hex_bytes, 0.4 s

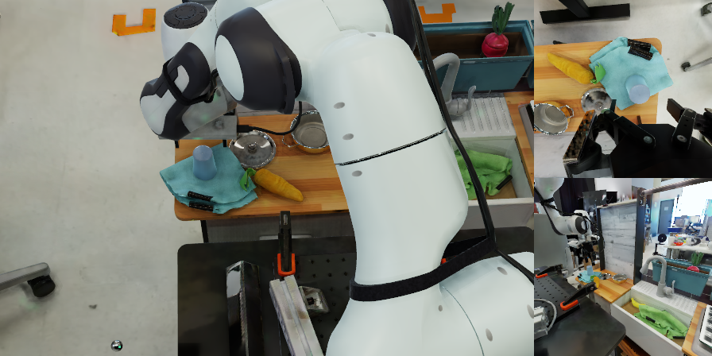R -125 1118 829, 0 100 2, -100 0 -2, 84. Camera 1207, 0 83 56, 100 0 0

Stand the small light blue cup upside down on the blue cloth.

848800709800800800000
